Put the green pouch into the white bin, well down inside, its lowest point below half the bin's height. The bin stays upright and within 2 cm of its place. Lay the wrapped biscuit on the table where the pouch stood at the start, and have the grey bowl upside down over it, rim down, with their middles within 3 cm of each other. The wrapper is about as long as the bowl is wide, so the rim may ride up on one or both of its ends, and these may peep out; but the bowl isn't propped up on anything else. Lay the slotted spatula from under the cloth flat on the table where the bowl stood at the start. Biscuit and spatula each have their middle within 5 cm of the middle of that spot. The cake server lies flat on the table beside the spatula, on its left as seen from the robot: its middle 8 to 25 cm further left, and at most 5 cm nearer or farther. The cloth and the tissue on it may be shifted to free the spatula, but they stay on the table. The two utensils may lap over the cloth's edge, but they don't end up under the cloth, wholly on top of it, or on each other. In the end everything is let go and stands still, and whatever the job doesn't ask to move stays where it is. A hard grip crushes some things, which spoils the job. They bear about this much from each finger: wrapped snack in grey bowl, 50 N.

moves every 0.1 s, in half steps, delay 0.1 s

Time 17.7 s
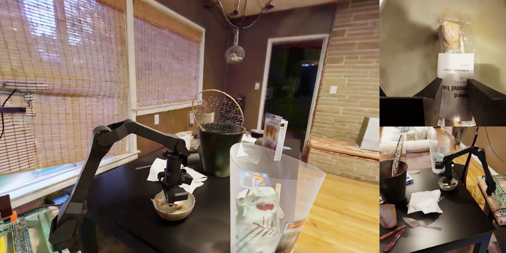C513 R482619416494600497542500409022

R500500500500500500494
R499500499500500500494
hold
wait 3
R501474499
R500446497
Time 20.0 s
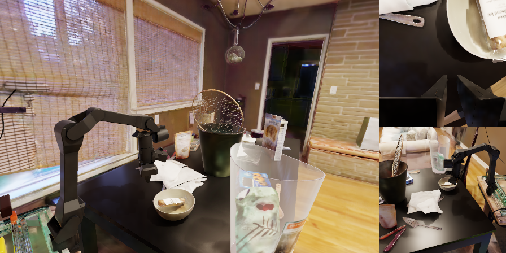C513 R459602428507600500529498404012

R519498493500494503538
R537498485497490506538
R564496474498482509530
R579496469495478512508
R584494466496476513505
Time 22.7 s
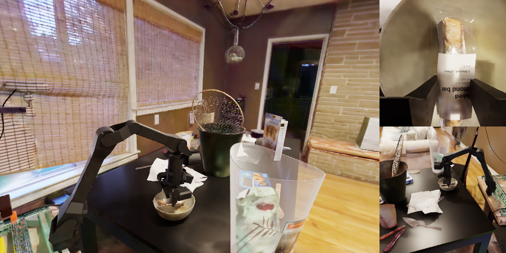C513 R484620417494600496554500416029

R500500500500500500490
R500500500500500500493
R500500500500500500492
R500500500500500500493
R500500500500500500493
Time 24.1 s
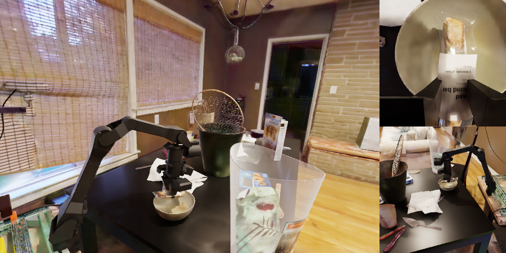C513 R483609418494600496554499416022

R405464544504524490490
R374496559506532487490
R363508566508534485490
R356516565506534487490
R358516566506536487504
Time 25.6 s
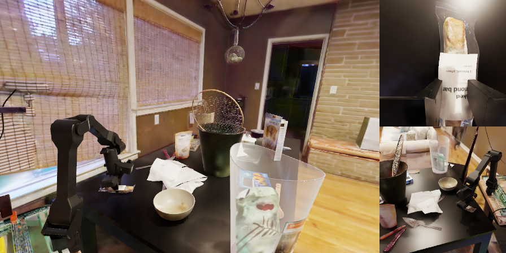C513 R420626447518598501503500400021

R500510500500500500527
R500504500500500500528
R499500501500500500520
hold
hold
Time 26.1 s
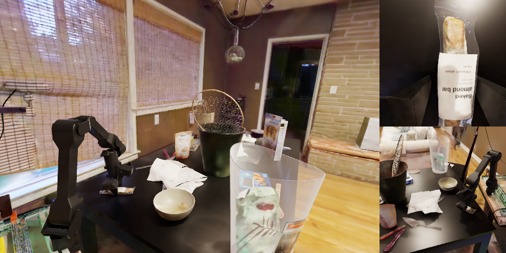C513 R420628447517599501504500400048

hold
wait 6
R500476500
R501452499
R511420497
R521404495
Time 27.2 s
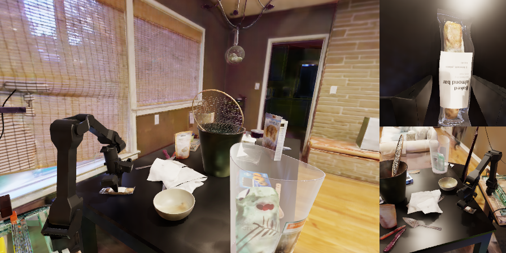C513 R421622447517599501503500400047

R566424486492486500500
R606452477482472502500
R631476470476468503500
R633482471478468504500
R636488471479470503495
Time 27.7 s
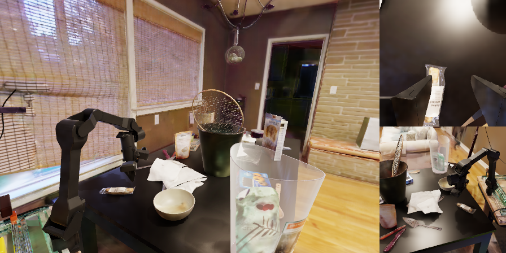C513 R442608443516598492520489403047

R639486471479470503495
R627488475479470503495
R616488475480472504500
R577504483487482502500
R545518492493490499500
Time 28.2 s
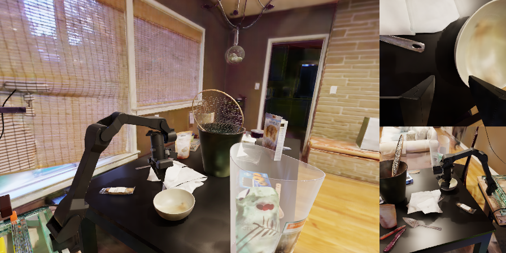C513 R473606436516597479543475414041

R515516498
R506506500
hold
hold
hold
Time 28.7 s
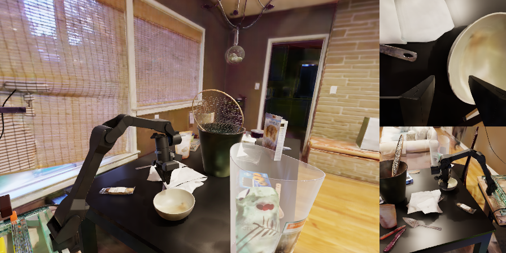C513 R477608436517596478546473416041

hold
R503516494
R505534491
R507546490
R507548490
R507544490
R505540491
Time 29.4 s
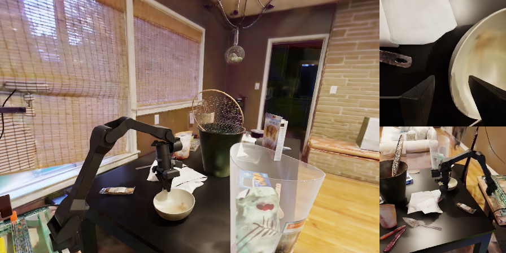C513 R478617434517596478546473415041

R503520494501500501460
R501508499501500501460
R500500500500500500474
R499500501500500500495
hold
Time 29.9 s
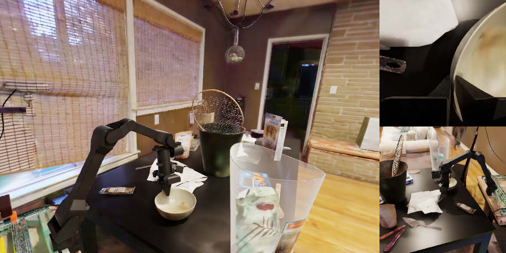C513 R479621432516596478546473415003

hold
hold
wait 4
R499474499
R499446499
R489426506507508504497
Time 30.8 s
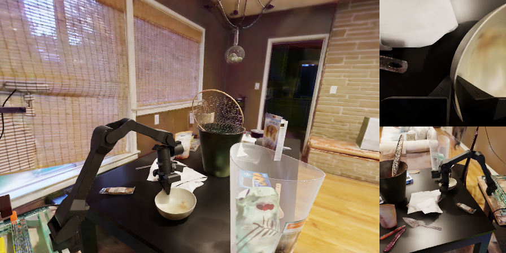C513 R479618433516596479546474415003

R479418511515514508497
R464426519528524511497
R455436524535532515497
R449450527542534516497
R448458528543532515497
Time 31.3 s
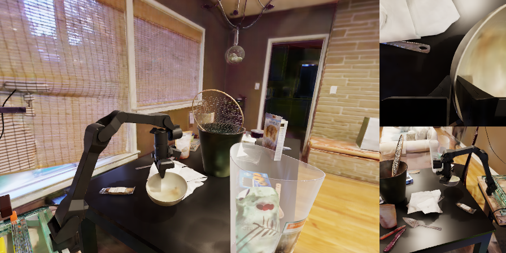C513 R471601437505600496531495405003

R448462528544530510497
R448464531546528509497
R447464533547526507497
R444466533548524506497
R442470534551522503497
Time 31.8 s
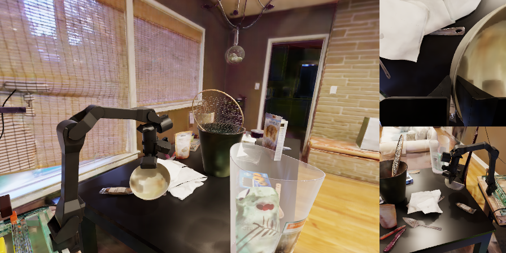C513 R459591444501594534506534406003

R442472534552520501497
R442474534554516500497
R442476534554514497497
R441480533554512497497
R441484533555512496497
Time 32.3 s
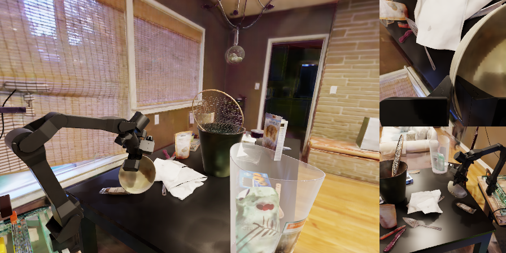C513 R444584452510570571493571430003

R441486533555510496497
R440488535555506493497
R441490533555504493497
R441492530555504493497
R450498525548502495497
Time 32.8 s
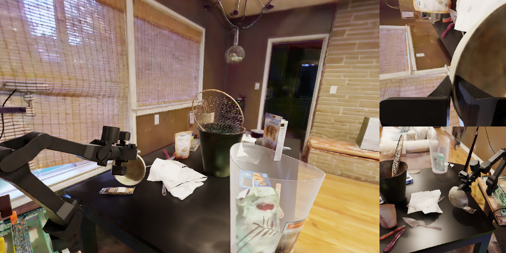C513 R429582460517530594494595470003

R460504521541502493497
R479522511522500496497
R492536503508500500497
R500530500
R499520499
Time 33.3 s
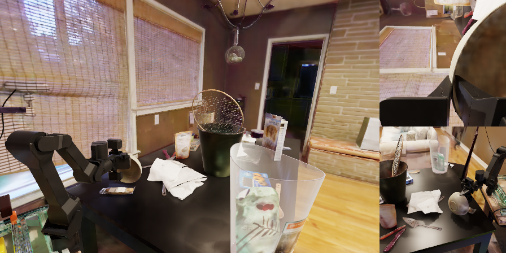C513 R422587464519509598498600492003

R500510500
R501510501
R500506500
hold
hold
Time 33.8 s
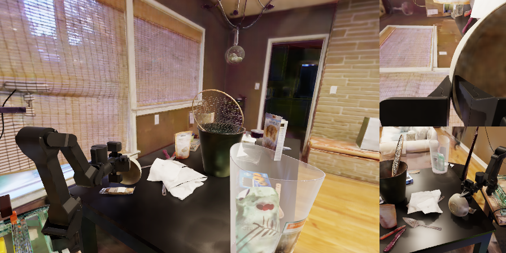C513 R422589464518507598498600494003

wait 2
R498504487500500500509
R496504475
R494506471
R496508472
R497510470
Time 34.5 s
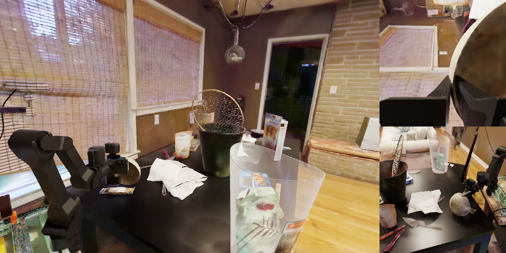C513 R421589459519506598498600494004

R497512470
R495514469496500502509
R494514471
R496518472493500502500
R496522472492500500509
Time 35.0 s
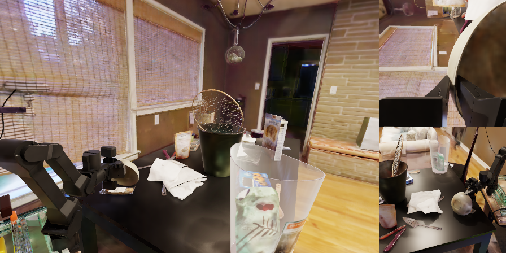C513 R420591452518506598498600494007

R496522472490500502500
R496526472487500502500
R497528470483502504514
R495532469479500503513
R495538469476500503515
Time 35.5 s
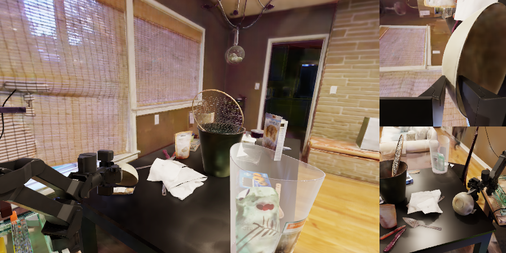C513 R419595445518516597496599484021

R496534472479500503500
R494530476483500504515
R497528479485500502509
R498528482486500501516
R498530487485500502509
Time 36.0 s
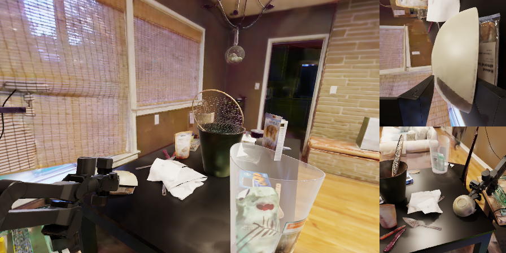C513 R418605439518534592493594466043

R498528490483500504517
R498528493482500502509
R498530496480500504517
R500532500480500504509
R501528499482500502519
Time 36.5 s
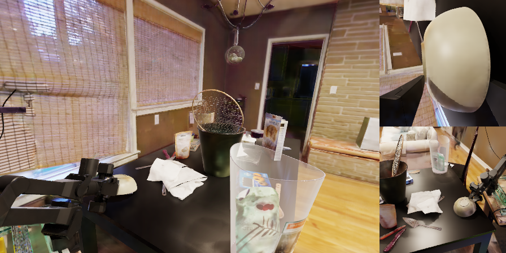C513 R418614437517550585491587451070

R500528497482500502510
R496512486487500502508
R494502473492500500500
R495500469493498502500
R497498470494500500500
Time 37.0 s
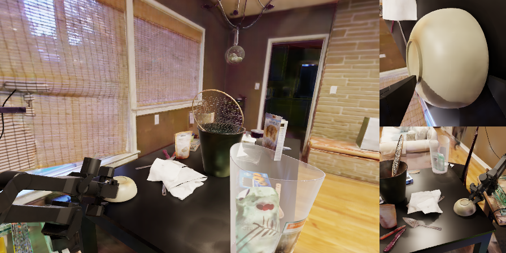C513 R417618433516560578489580441085

R498498485
R496496496
R500496500
hold
hold
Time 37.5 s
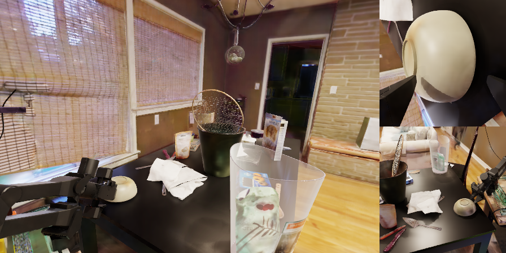C513 R417618430516562577489579439085

hold
hold
R500472500491496498500
R500448497481492497500
R500418494471488496500
R498404493466486493500
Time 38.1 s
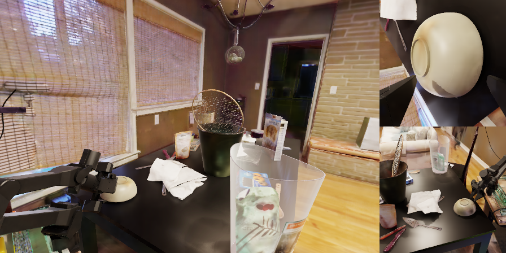C513 R417611430515568572492574433085

R506404524462482482493
R513416552462476477493
R527448599468474466482
R534474630475472459488
R537490648478470456476
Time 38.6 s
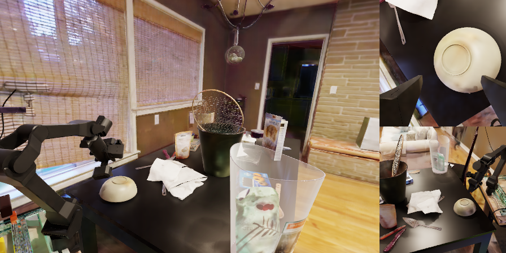C513 R420593444518584552519549415062

R540490651481468456493
R538502647481470459480
R535514641481474461500
R530528629484480473493
R529536620490486481507
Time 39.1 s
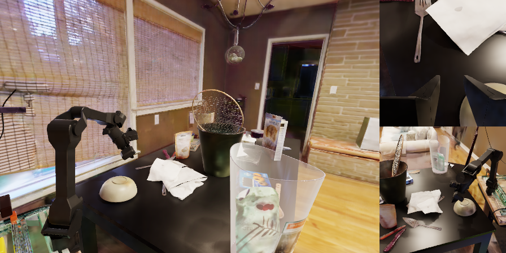C513 R428595480535583544553521418033

R529548612493488483500
R530552610492488482500
R527550608491488484500
R526548603492490485500
R519536578495492488500
